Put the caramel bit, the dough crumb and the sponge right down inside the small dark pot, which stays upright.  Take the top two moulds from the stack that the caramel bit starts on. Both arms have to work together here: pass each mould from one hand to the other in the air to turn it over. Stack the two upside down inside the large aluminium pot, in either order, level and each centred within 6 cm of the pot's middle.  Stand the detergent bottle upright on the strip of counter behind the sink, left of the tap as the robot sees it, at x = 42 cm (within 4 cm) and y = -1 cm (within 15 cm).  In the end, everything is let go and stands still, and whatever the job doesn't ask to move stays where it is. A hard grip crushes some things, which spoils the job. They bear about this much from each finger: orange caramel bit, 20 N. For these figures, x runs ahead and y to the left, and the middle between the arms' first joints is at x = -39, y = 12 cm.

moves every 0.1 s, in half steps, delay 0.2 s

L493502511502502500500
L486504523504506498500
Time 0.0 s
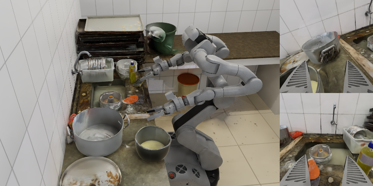C534 R500778709408538489488500599119e662725707 L513775580407536490502531595119e674719579

L473510541508510497490
L464510555510512499490
L459508562510514499488
L457510562510516499493
L457510562510516499489
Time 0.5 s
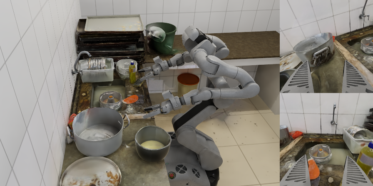C534 R500778709408538489488500599119e662725707 L507778591408538501511524597105e669727576

L457510560510514497493
L457510560512514497489
L457508560512514499493
L457510560510514499489
L457510560510514499493
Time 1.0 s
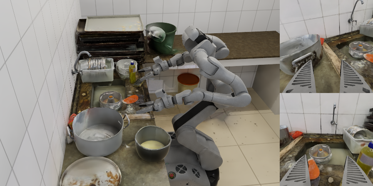C534 R500778709408538489488500599119e662725707 L497781607409539517524513596085e658742572

L457510560510514499489
L459510560510514499493
Re501500512 L458512558508514499485
Re501498512 L458512558506514499489
L458514558506512499495
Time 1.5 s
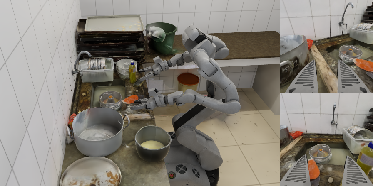C534 R500777709408538490489500599119e662725707 L488784623413538532536504593064e643754571

L460514558506512499500
L460516556504512500494
L458518556502512500494
L458518556502510502500
L456518554502510502500
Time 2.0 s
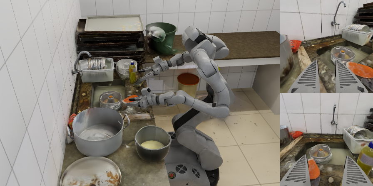C534 R500778708408538489488500599119e662725708 L480789637417538542545500589053e629762570

L456516554500510502500
L456514554500510504500
R510500521 L456514554500510504493
R520500542 L456516554500510502493
R520504556500504500500 L454514555500510502500
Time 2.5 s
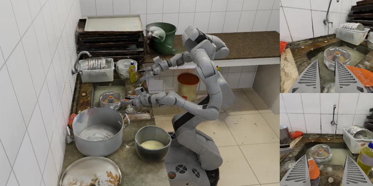C534 R500777709408538489488500599119e662725709 L471795652422537550553499585049e614767572

R517504564500508502500 L454514555502510504500
R511502568500512504500e504490500 L456514556502510504500
R507502569499514506500e502496504 L456516556500510504500
R501502566499516506490 L456514556500510504494
R497502564499518506490 L458512552500508502494
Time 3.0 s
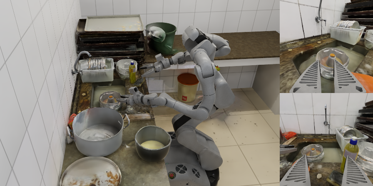C534 R504777725407535495495499600119e663722708 L461801666426536557561499579044e599770576

R496498542500512504500 L470504533
R492498533502510504492e497508510 L475500530502506502500
R490498535501512506492e497510512 L477504532502506502500
R489498527499510506500 L477504530500506502500
R492498519498508504500 L481502526
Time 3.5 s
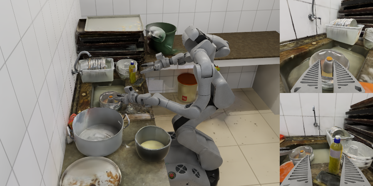C534 R503778740405531508508498600099e662724707 L453805677430536562566499575037e587770580

R492498515498508504500 L484502520500504502500
R495500513498506504500 L486500517
R495500510500504502500e499504512 L489498513
R495498510500504502500e500502516 L491498513
R494498503 L491500511502502502500
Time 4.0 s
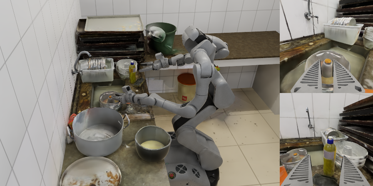C534 R502778744405529514514499599099e661726707 L451807682432535564568499573037e582769582

R496502504498502502500 L491500509
R495500506500504502500 L493498509
R497498506 L495496512500502502500
L495496508
L498496504
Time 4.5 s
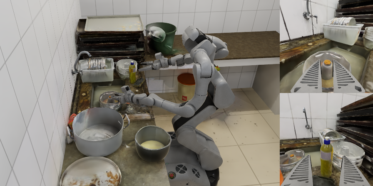C534 R501778747405528517517499599099e661727709 L449808684432535565569499572037e580769583

L500496502
L500496502
L500496502
L500496502
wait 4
L498502504500500500494
L495502506500500500494
L485510512
L478514520
